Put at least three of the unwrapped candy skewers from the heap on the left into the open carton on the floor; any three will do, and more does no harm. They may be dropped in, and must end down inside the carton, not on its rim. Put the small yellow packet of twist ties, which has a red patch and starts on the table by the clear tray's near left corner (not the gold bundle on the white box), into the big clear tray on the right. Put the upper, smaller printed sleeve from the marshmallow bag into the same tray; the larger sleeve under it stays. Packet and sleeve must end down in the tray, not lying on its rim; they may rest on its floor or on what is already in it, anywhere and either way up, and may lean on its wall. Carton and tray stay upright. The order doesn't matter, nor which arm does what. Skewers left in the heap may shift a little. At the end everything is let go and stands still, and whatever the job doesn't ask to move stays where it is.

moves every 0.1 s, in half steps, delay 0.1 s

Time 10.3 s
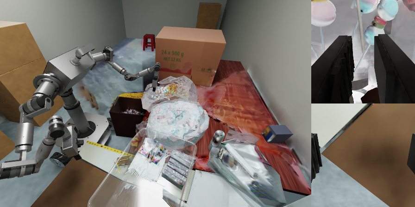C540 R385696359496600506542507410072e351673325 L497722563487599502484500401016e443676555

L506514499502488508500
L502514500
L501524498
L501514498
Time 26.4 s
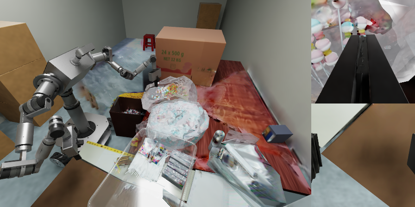C540 R385696359496600506542507410072e351673325 L503699550511599491438500421000e440665539

L528534506515500504500e510502514
L535550508520500507500e513502519
L537562509522500507500e516504523
L535570508522500507500e514504523
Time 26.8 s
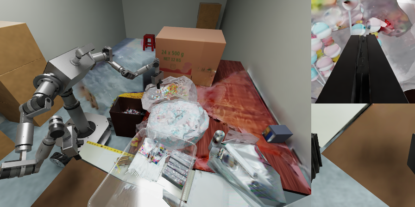C540 R385696359496600506542507410072e351673325 L510708551508600503439507421000e442665542

L527572508520502507500e514504523
L518568506516502506500e511504522
L512554505511502503500e508504517
L503534503509502502500e504502509
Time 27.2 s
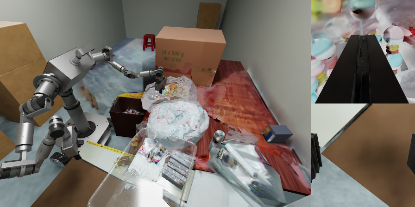C540 R385696359496600506542507410072e351673325 L516723552504599517438515423000e445666546

L500512502e503500503
hold
hold
hold
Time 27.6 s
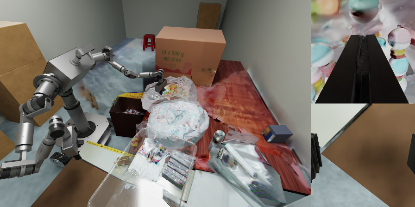C540 R385696359496600506542507410072e351673325 L516726553503598519437517424000e445666547

hold
L500502500500500500515
L500504500499500502515
L500504500498500500505
L500506502
L500506502
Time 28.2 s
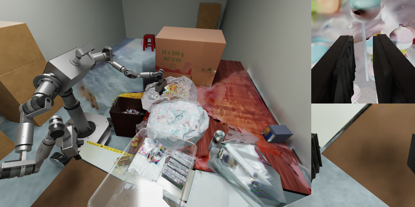C540 R385696359496600506542507410072e351673325 L516726553503598519438517424014e445666548

L500504502
L500504502
L500506500
L498506500
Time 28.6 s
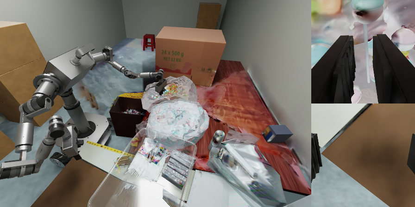C540 R385696359496600506542507410072e351673325 L516727554503598519438517424014e445667548

L499504502
L500504502
L500504500
L500506502
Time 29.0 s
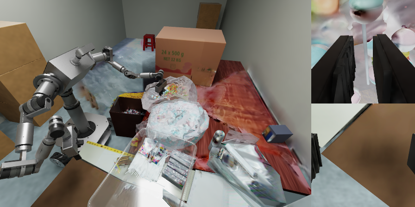C540 R385696359496600506542507410072e351673325 L516728554503598519437517424014e445667548

L500506502
L500504500
L500504500
L500506502
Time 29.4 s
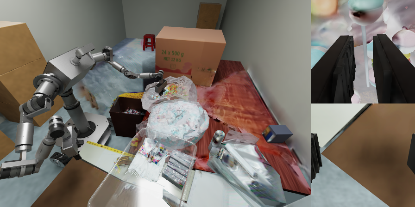C540 R385696359496600506542507410072e351673325 L516729554503598519437517424014e445668548

L500506502
L500504502
L500504500
L500504502
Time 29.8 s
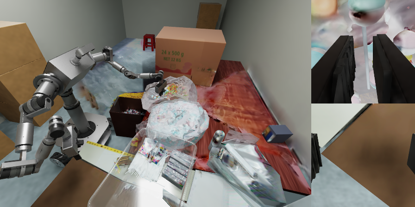C540 R385696359496600506542507410072e351673325 L516730554503598519437517424014e445668548

L500504502
L500506500
L498506500
L500504502
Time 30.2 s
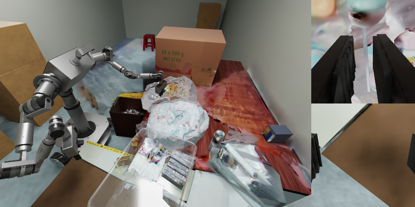C540 R385696359496600506542507410072e351673325 L516731554503598519437517424014e445669549

L500504502
L500504502
L500506502
L500506502
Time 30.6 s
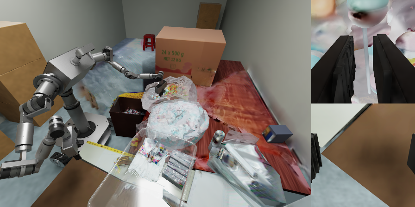C540 R385696359496600506542507410072e351673325 L516732555503598519437517424014e445669549

L500506500
L500504500
L499504502
L500504502
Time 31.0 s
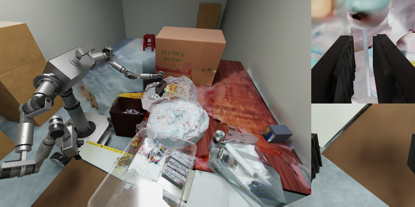C540 R385696359496600506542507410072e351673325 L516733555503598519437517424014e444669549

L500506502
L500500500
L500500500
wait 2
L497502503494500499500
L493502506489500498500
L493502504489498498500
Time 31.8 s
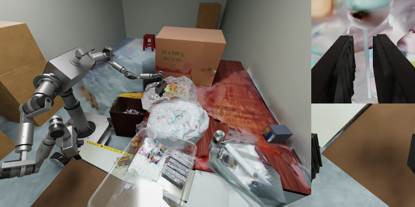C540 R385696359496600506542507410072e351673325 L516733555504599516437515424014e444670549

L493502504494498499500
L493502504494500499500
L495502503492500500500
L495504503492498500500
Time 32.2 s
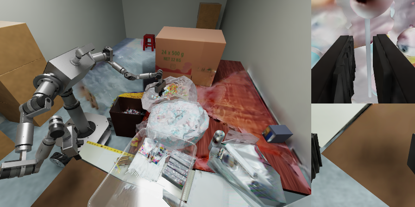C540 R385696359496600506542507410072e351673325 L515733556505599510438511422014e442673550

L495502503494500499500
L495502503494500499500
L495502503
L497502503
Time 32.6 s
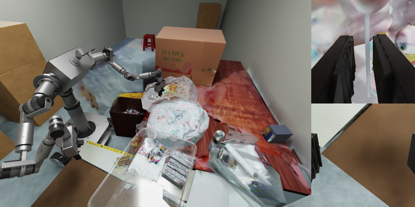C540 R385696359496600506542507410072e351673325 L514733557506600505439507421014e442675550

L497504503498500500500
L497506503
L497504503498500500500
L496504501
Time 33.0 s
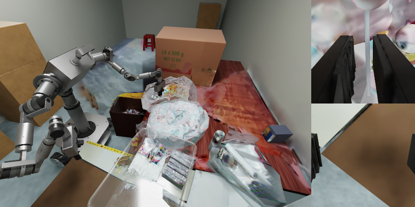C540 R385696359496600506542507410072e351673325 L514734557506600503439506421014e441675550

L496506501
L496506501
L497506503
L497506503
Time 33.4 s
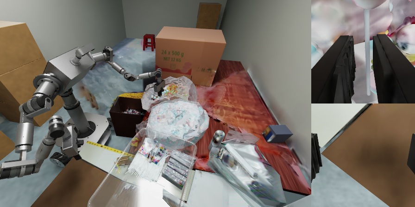C540 R385696359496600506542507410072e351673325 L514734557506600503438506421014e441676550

L496504501
L498504500
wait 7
L496494499
L496484499
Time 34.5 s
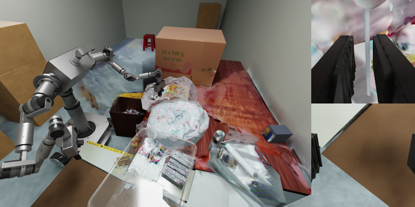C540 R385696359496600506542507410072e351673325 L513734557506600503439506421014e441676550

L492474500
L490466500
L485476506
L480486509502498500500
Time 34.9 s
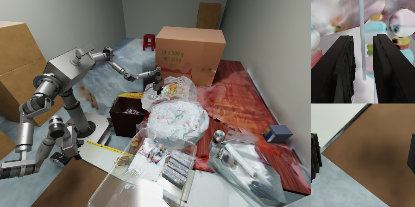C540 R385696359496600506542507410072e351673325 L510730558504600503439505421014e440676549

L478490510502496501500
L485492506
L483494508502498500500
L478496511504498501500
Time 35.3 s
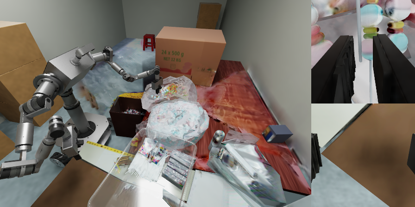C540 R385696359496600506542507410072e351673325 L506727560504600504440506420014e438677548

L478498511
L482498511
L483498508502498500500
L483498508
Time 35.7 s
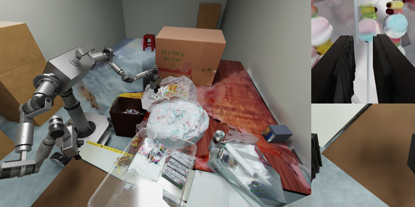C540 R385696359496600506542507410072e351673325 L502727562503600506441507420014e436679547

L485498508502500501500
L487500507
L489500507502498500500
L489498507
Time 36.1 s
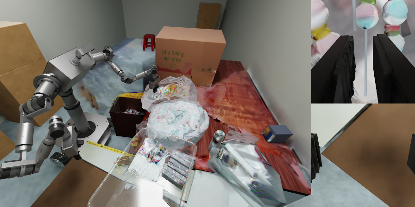C540 R385696359496600506542507410072e351673325 L499726564503600508442508419014e434681547

L491498504
L493500504502500501500
L493500504
L493498504
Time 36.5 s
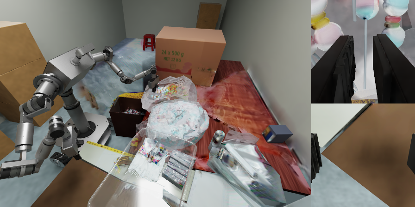C540 R385696359496600506542507410072e351673325 L497726565502600509442509419014e433682546

L493500504
L495500503
L495500503
L494500501502498500500
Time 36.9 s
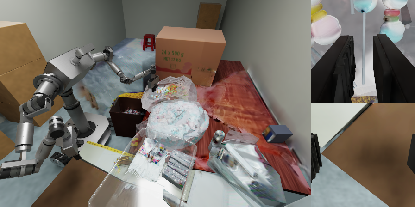C540 R385696359496600506542507410072e351673325 L496726566502600509442509419014e432682546

L496500501
L497500503
L497498503
L496498501
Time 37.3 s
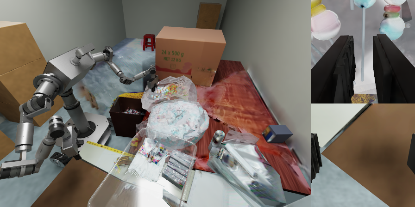C540 R385696359496600506542507410072e351673325 L495726566502599510443510418014e432683546

L495500503
L495500503
L497500503
L497500503
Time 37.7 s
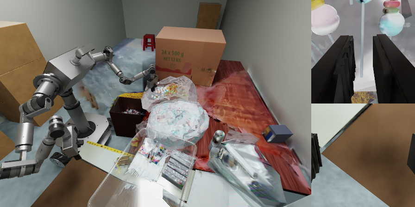C540 R385696359496600506542507410072e351673325 L494726567502599510443510418014e431683546

L496500501502500501500
L496500501
hold
hold
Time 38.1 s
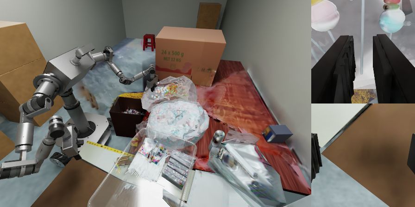C540 R385696359496600506542507410072e351673325 L493725567502599511443510418014e431684546

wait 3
L500512502
L501522504500504500500
L499526504
L499528506500504500500
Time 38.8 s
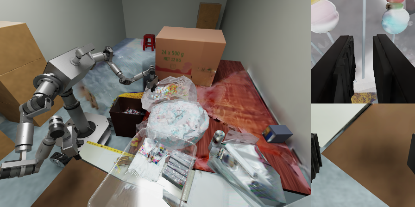C540 R385696359496600506542507410072e351673325 L493728568502599512442511419014e430685547

L499528506500506500500
L499526504
L499522502
L499518502
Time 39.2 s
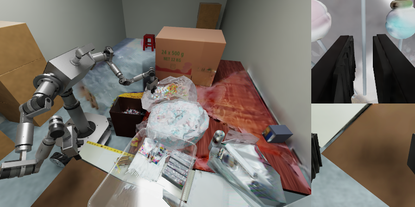C540 R385696359496600506542507410072e351673325 L493734569503599511440511421014e428687548

L500508502500502500485
L500502500500502500485
hold
hold
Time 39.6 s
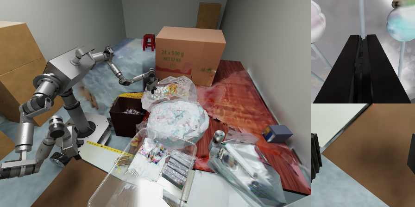C540 R385696359496600506542507410072e351673325 L493735569503599511439511422000e428688548

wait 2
L500488500503500505500
L498478500506500509500
L500466502511502512500
L500456502514502517500
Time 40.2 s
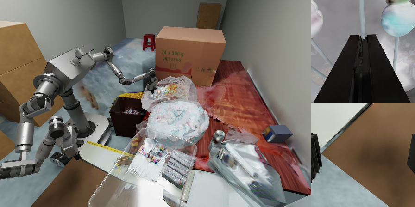C540 R385696359496600506542507410072e351673325 L492733568497599515438510422000e430686548

L501448498510506514500
L501444496506508509500
L506440484500506500500
L514438474492504492500
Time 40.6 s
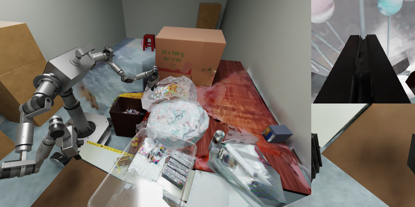C540 R385696359496600506542507410072e351673325 L492722568489597522434509426000e436678547

L519434467487502487500
L521430460482500486500
L521430460482498484500
L521430460482498484500
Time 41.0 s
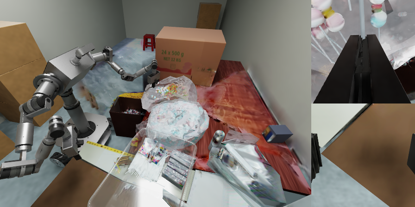C540 R385696359496600506542507410072e351673325 L496707561498599512434508425000e439672544

L513460476489500490500
L504488493
hold
hold
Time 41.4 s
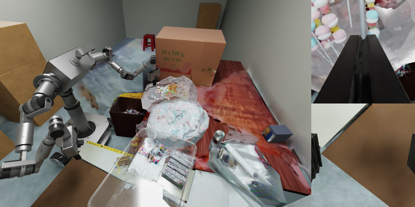C540 R385696359496600506542507410072e351673325 L498700557505600505435507424000e440668541

hold
L492504502e498504499
L473516509503502503500e485518497
L449530519503504505500e472536494
L427542528504504507500e455550494
L403552534504504509500e441562494
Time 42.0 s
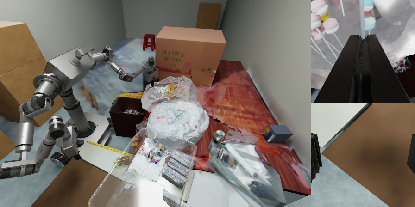C540 R385696359496600506542507410072e351673325 L490704560502600507433507426000e435673540

L381558537505506511500e427568497
L368558540503504514500e420568501
L361556540501502514500e418562503
L357550539499502515500e415558506
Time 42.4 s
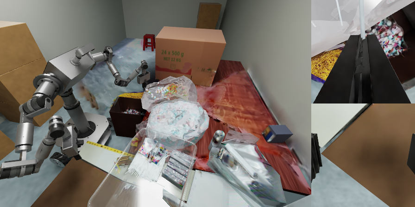C540 R385696359496600506542507410072e351673325 L464716568494599509430502428000e421686540

L364542535497500515500e420548509
L386532530499500513500e432536510
L413522521498500509500e447526509
L447512511e468514506
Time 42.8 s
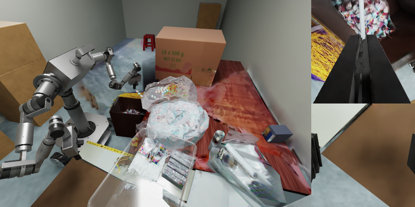C540 R385696359496600506542507410072e351673325 L438724575484598508430494429000e406696541

L481504505e488504501
hold
hold
hold
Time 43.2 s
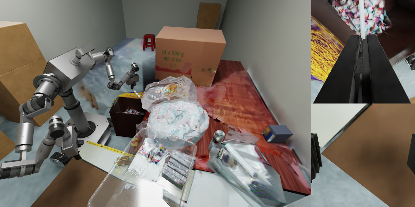C540 R385696359496600506542507410072e351673325 L433725576483598507430493429000e402697542

hold
L500500500500500502524
L500500500500500502524
L500500500500500500507
hold
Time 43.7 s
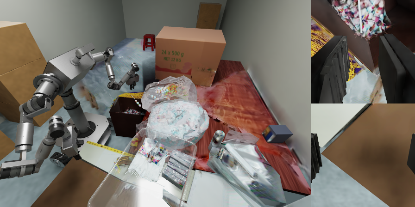C540 R385696359496600506542507410072e351673325 L433725576483598507430493429023e402697542

hold
hold
hold
hold
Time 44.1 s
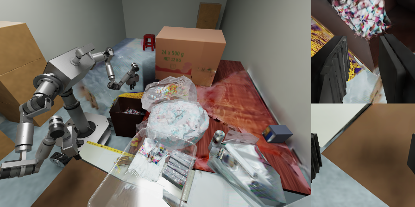C540 R385696359496600506542507410072e351673325 L433725576483598507430493429023e403697541

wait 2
L518498498501500498500e507496496
L561492487504498491500e524486490
L611482473506496482500e545472483
L655470458506496474500e560456477
L677456443503494468500e570444473
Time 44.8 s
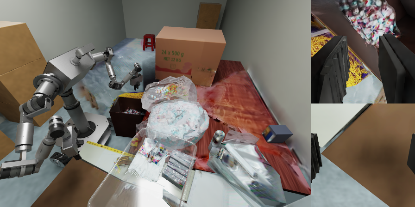C540 R385696359496600506542507410072e351673325 L450723571492599511431502427023e408693539

L684442429498494466500e570436475
L673436423496494468500e567434478
L649436425493494473500e557436482
L612446436492494477500e542448488
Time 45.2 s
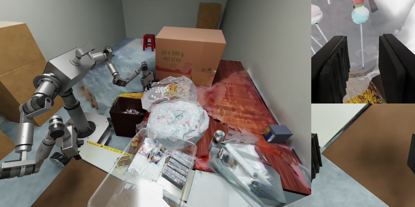C540 R385696359496600506542507410072e351673325 L488711557516598510438518424023e422681534

L563466462495496487500e523470494
L523486486e512486499
L503498497
hold
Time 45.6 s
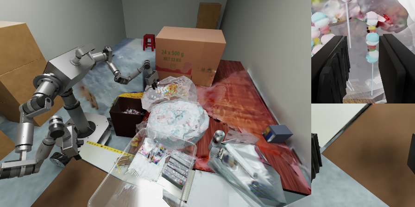C540 R385696359496600506542507410072e351673325 L500705550524597507441521422023e427675533

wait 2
L511544520505500505500e502518516
L525630560517500510500e499554548
L517646570517500512500e495562555
L502578541508500508500e497532530
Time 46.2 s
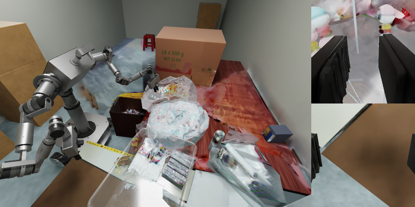C540 R385696359496600506542507410072e351673325 L503721557520597514440523424023e427680538

L498516509
hold
hold
hold
L500502500500500500488
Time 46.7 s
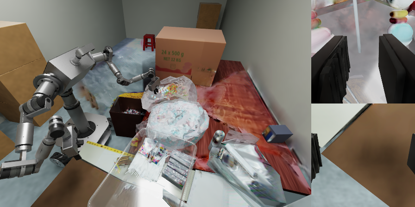C540 R385696359496600506542507410072e351673325 L503728560517597516440523424023e427683541

L500504502500498500488
L502504501
L502504501
L500504502
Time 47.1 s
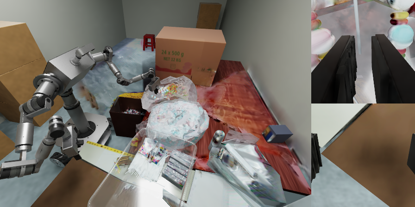C540 R385696359496600506542507410072e351673325 L504728560517597516440524423012e427683541

L500504500
L502504500
L502506501e501510514
L500504502e502510516
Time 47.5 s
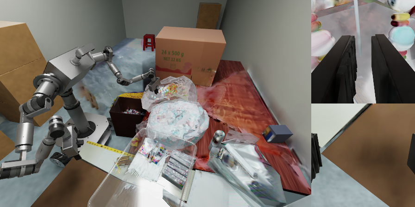C540 R385696359496600506542507410072e351673325 L504728560518597516440523423012e427684541

L501504504
L502504501
L502504501
L502506501
